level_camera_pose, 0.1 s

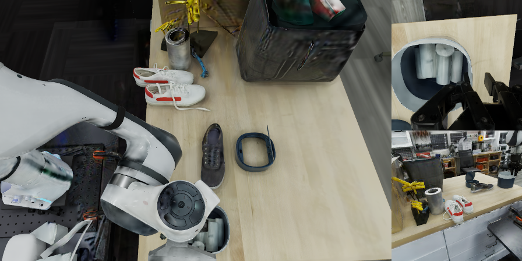R -50 716 73, -7 100 0, -100 -7 4, 30. Camera 845, -1 89 46, 100 1 0
R488679268493600500400493504030

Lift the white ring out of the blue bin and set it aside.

R489682269495600501400495503030
